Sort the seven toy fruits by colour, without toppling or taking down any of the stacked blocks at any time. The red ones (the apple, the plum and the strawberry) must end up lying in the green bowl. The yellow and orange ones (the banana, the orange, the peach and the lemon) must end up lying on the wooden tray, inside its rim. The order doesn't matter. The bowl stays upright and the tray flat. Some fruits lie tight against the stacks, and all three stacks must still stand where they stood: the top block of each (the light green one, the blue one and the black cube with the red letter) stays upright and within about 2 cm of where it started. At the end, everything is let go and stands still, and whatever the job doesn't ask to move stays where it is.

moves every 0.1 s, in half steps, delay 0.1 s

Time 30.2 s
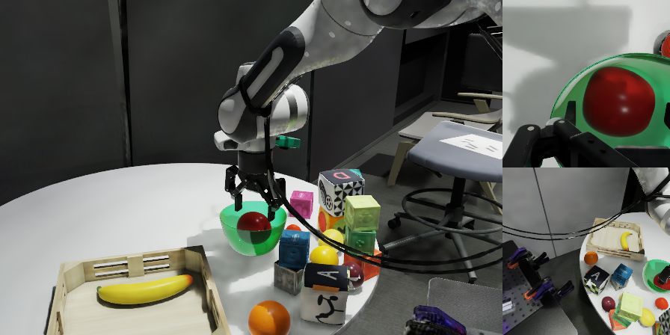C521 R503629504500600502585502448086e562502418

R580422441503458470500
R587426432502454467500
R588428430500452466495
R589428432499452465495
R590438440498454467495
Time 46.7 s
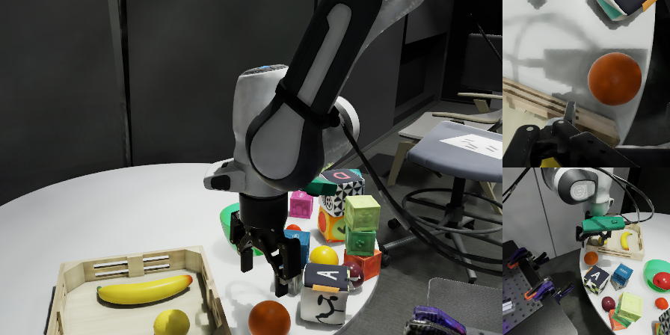C521 R508621421501600500563499422087e571468381

R513516505
R513518505
R511522506
R509520505
R506514506
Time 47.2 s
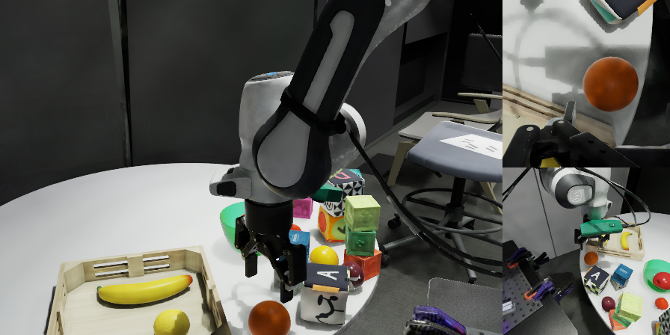C521 R510623420500600500563500422087e571468382

R505510507
R505506507
R502504508
R503504506
R503504506
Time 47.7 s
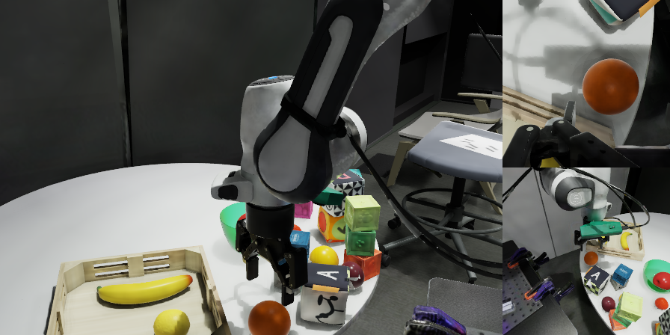C521 R510624420500600500564500423087e570469382

R503504504
R500502500
hold
R497500496
R497498496
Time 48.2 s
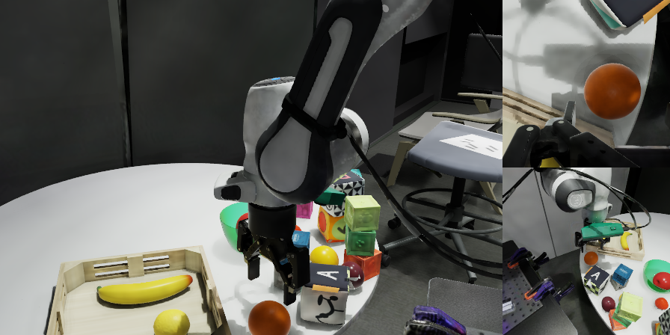C521 R511625421500600500565500424087e570469383

hold
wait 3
R500516500500502500500
R500534500
R500556500
R500570500
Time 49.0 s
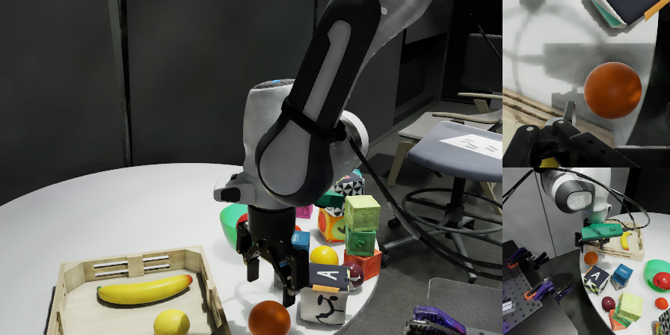C521 R511626421499600500565500424087e569470384

R497572501
R495552502
R490542506
R487534507
R487532507
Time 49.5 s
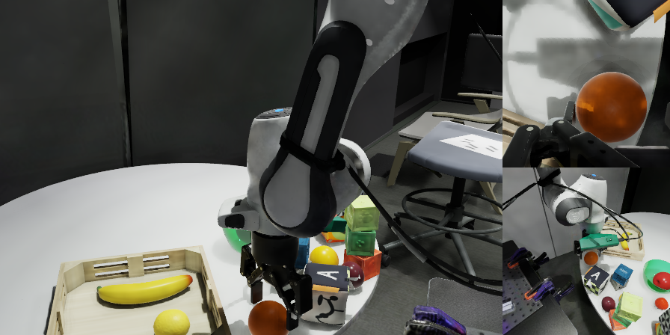C521 R512636420500600500565500424087e563475388

R487530507
R487530507
R489526508
R490526506
R490526506
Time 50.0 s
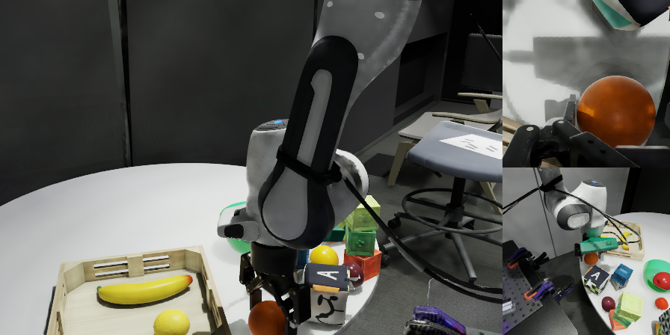C521 R512640420500600500565500424087e560478390

R490520506
R490514506
R490510506
R490506506
R491506504
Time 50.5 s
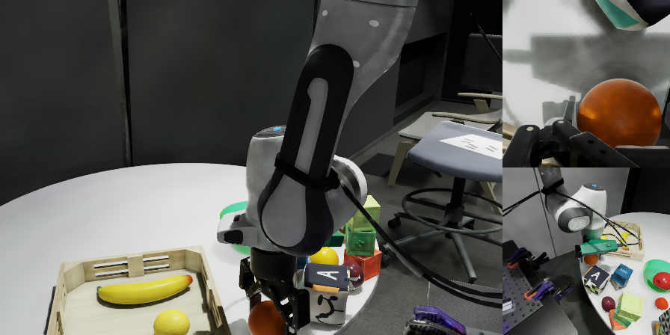C521 R511642421500600500564500424087e558480391

R495506502
R497504501
R500502500501502498460
R501500498501502498460
R501498498501502498460
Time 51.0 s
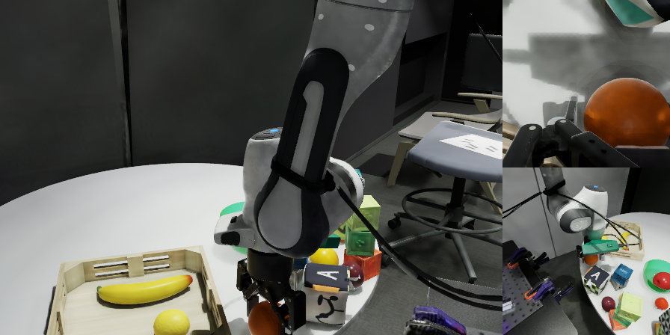C521 R510643421499600500564500423079e558481391

R503498499501500498460
R504500497501500498460
R504500497501500498460
R504500497501500498460
R504500497
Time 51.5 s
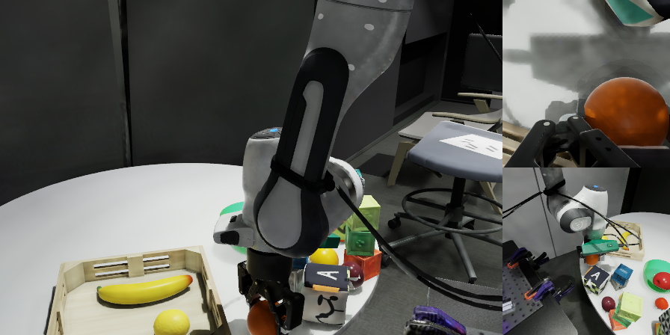C521 R510643421499600500564500423068e557481391

R504500497
R504500497
R504500497
R504500497
R505500498
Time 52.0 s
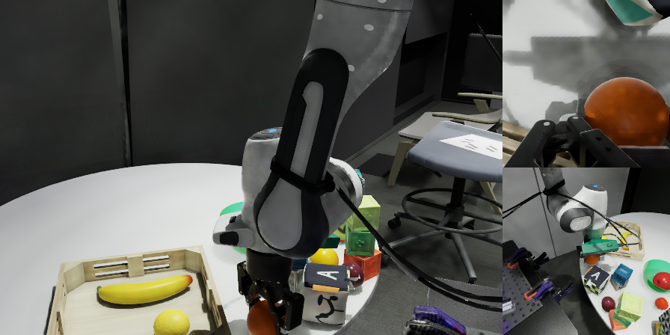C521 R510643421500600500564501423068e557481390

R505500498
R505500498
R505480498
R505458498
R495428497498504499490
R480400498500510500490
R451390498501524503490
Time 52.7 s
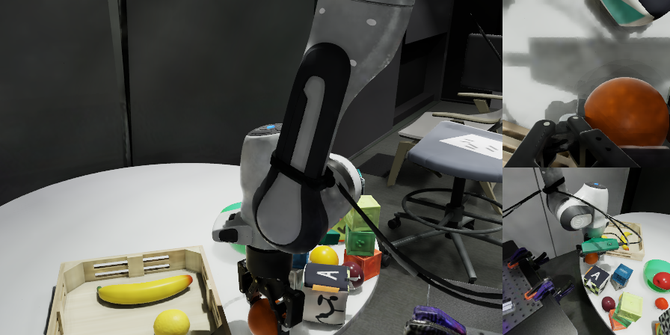C521 R510641421501600500563499422068e559479389

R426394494503534504490
R410412494503542504490
R401432494501544503490
R420456497499536502490
R416468500498538504490
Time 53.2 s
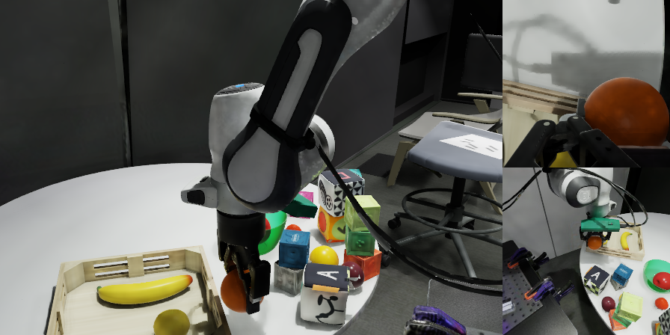C521 R498626419501600501546500411068e563473382

R410474501498542504490
R423482504498534504490
R411490500498536504490
R402498499496542503490
R418500501496534503490
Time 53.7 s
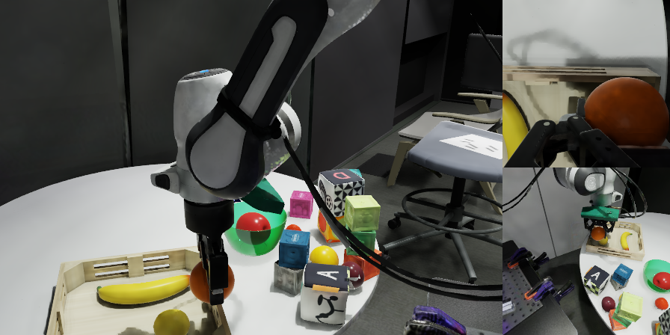C521 R486621418501600502525501403068e560474379

R409506500496536503490
R402510499496540503490
R416510500496534503490
R407516499496536503490
R401520498496538503490
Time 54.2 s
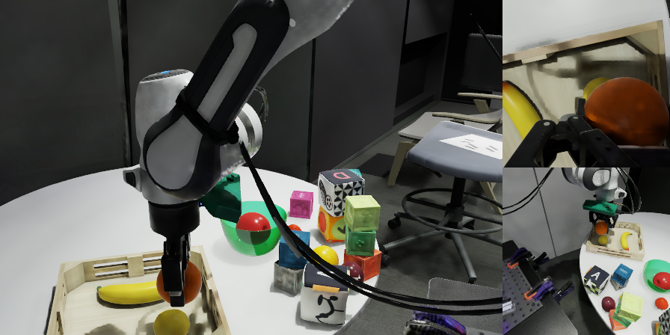C521 R473622417501600501502501400068e553480378

R413518500498532504490
R407524499498534504490
R402530496496538503490
R415526497496532503490
R417538498496530503490
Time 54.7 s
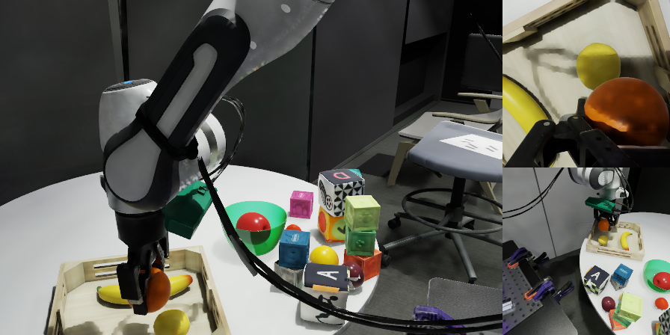C521 R461625416501600502481502402068e545487377

R425546500496528503490
R434544500496524503490
R449548502496516503490
R461544501496510503490
R470540502495506504490
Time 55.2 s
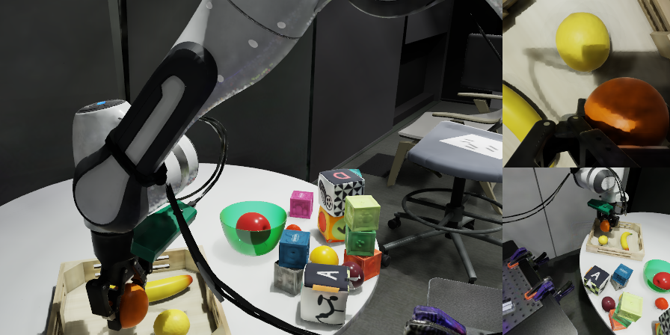C521 R452633416502600502468503405068e538496377

R472534501495504504490
R472526501497502505490
R472522501497502505490
R472518501496502507490
R472518501496504507490
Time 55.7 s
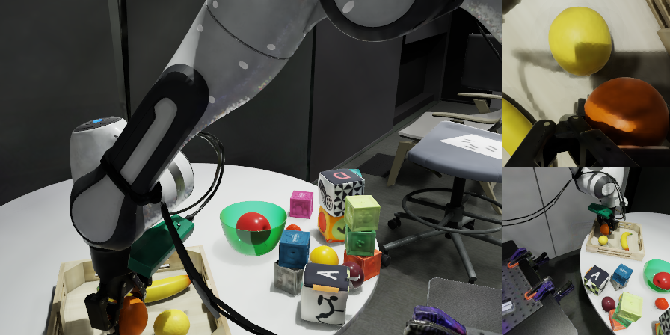C521 R452638416503600502467503406068e536501377

R472520501496504507490
R474516502496502507490
R474512502498502508490
R474508502498502508520
R474504502497502510520
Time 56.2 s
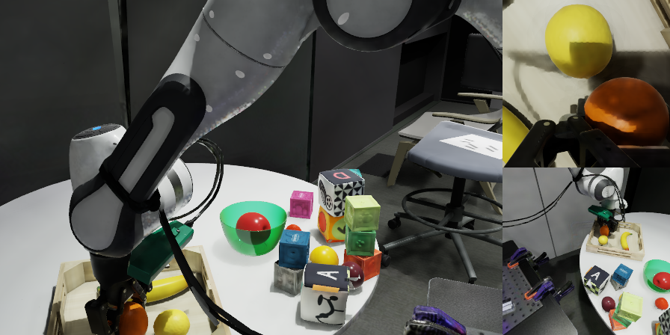C521 R452641416504600502466503406068e535503377

R472504501497502510520
R474504502498502508514
R479504500497500505505
R487504500
R491504500
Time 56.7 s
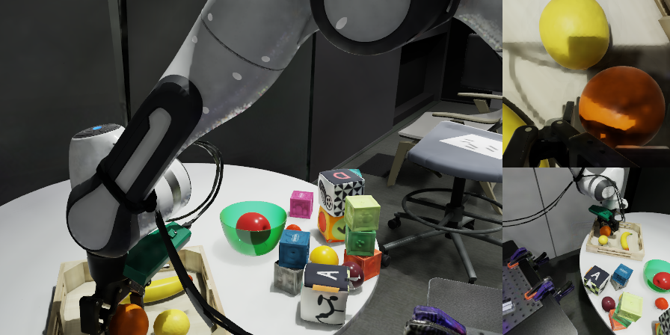C521 R449641416501600501465502407088e534504378

R496502500
hold
hold
hold
hold
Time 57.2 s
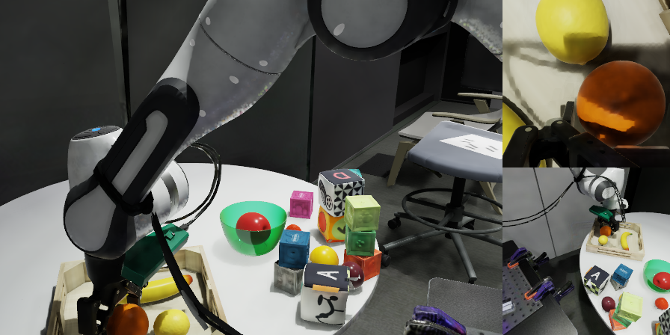C521 R448642416501600501466501406088e534504378

hold
R503472499
R503446499
R513424500500504500500
R528410499500508500500
R567418502500518496500
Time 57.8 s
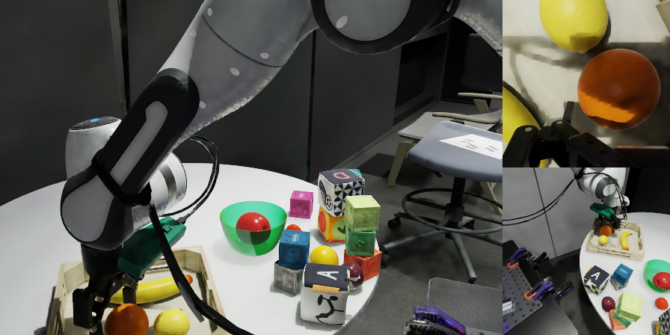C521 R446637417498600501466500406088e535502378

R600432504501528494500
R611448501502530492500
R621458500504534493495
R622464498505536496495
R622466498506538497500
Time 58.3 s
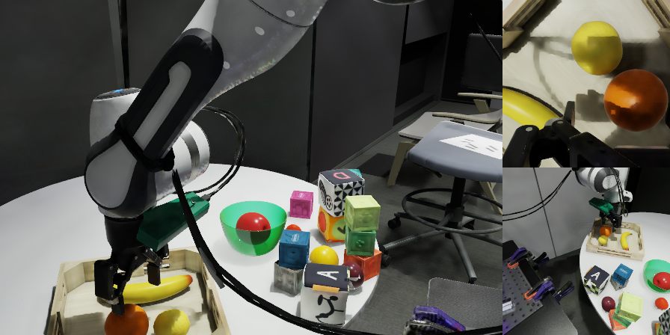C521 R457628421500600502454502411085e541492377

R624464499507540499500
R623460501507540499500
R623458501506540501500
R622456503506540501500
R622458503506542501500
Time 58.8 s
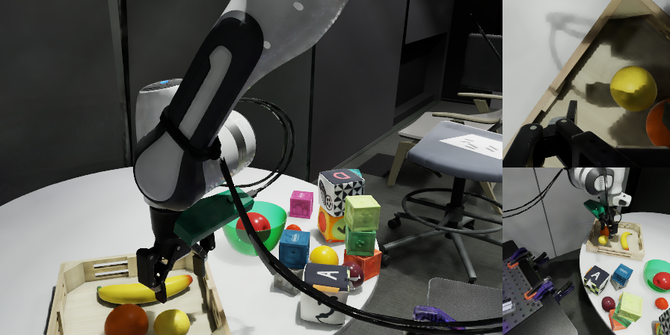C521 R475625425502600506436506423083e548482374

R619460503506540501500
R619462503506540501493
R618464505507540504493
R615466506507538504495
R614468508507538504500
